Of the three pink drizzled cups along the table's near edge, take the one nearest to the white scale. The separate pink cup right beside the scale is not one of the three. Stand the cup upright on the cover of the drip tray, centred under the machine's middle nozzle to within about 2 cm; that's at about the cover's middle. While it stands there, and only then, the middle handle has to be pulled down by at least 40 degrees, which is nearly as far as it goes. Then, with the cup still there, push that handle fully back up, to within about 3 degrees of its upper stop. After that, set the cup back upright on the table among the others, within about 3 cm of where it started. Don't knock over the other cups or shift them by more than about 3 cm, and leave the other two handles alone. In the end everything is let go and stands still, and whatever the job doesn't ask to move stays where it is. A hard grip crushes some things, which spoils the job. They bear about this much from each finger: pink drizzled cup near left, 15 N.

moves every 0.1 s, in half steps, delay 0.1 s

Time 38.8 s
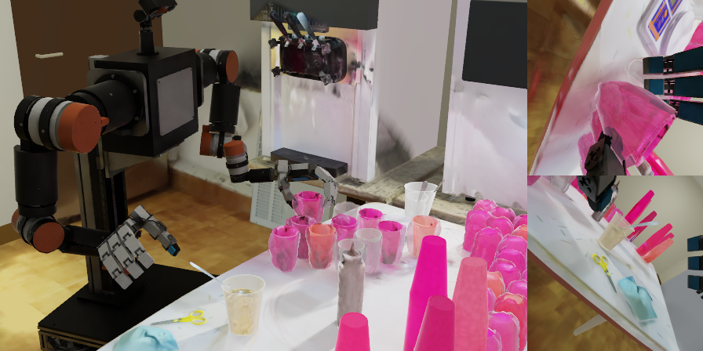C520 R437678593574562473535499594140e356672618 L534683693505582443599501510052e471669802

hold
hold
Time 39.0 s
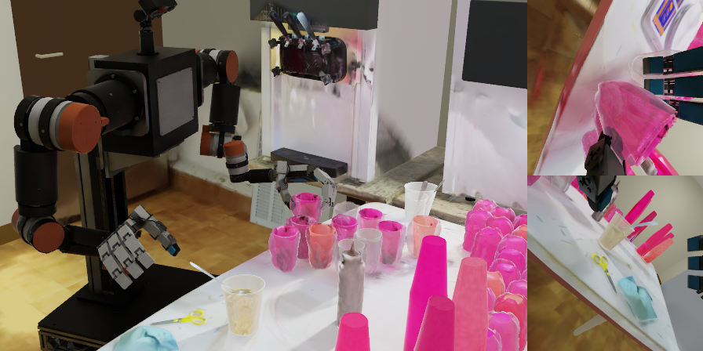C520 R437678593574562473535499594140e356672618 L533683693504582442600501509052e471669802

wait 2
L501508497
L504518494500502500500
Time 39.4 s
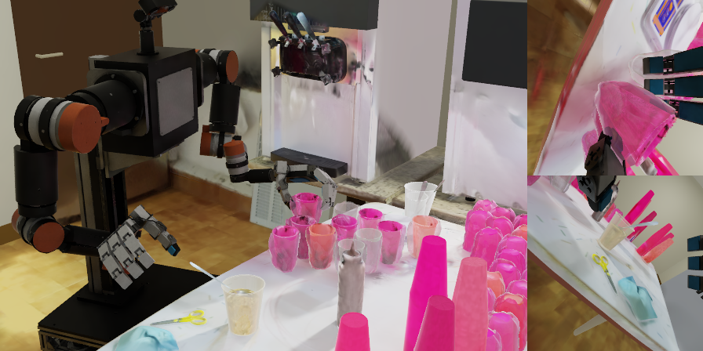C520 R437678593574562473535499594140e356672618 L533684692504582442600502509052e471669802

L505520492
L505518492502502499500
